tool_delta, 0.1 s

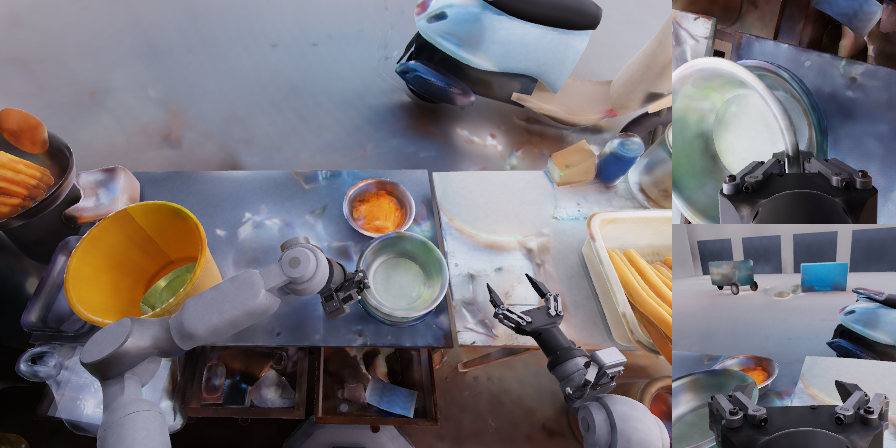R 343 700 261, -22 28 93, 97 2 23, 90. L 50 840 298, 44 88 18, -84 47 -27, 15. Camera 974, -3 86 50, 100 3 0

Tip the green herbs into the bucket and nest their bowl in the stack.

L502512518500500500485
